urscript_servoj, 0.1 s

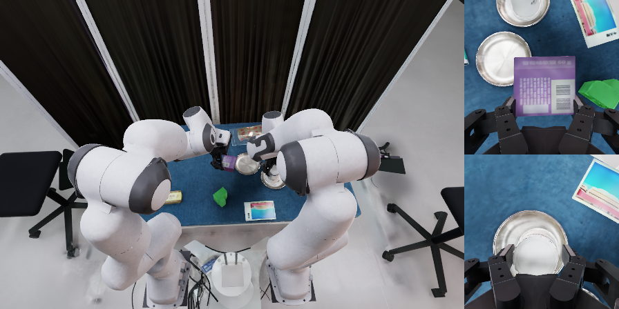R joints 17 3 -12 -146 -7 136 116, 396 -233 90, -21 -12 -97, -50 87 0, 60. L joints 46 0 -70 -142 -32 141 61, 415 4 154, -8 -32 -94, -97 26 0, 59. Camera -180 -20 1102, 56 -1 -83, -4 -100 -1
servoj([0.2944, 0.0571, -0.2052, -2.5501, -0.1299, 2.3792, 2.0250]) # right
rq_move(74) # right
servoj([0.7983, -0.0051, -1.2243, -2.4757, -0.5618, 2.4550, 1.0598]) # left
rq_move(78) # left

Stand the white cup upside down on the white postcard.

servoj([0.2943, 0.0865, -0.2052, -2.5328, -0.1295, 2.3842, 2.0254]) # right
rq_move(75) # right
rq_move(120) # left
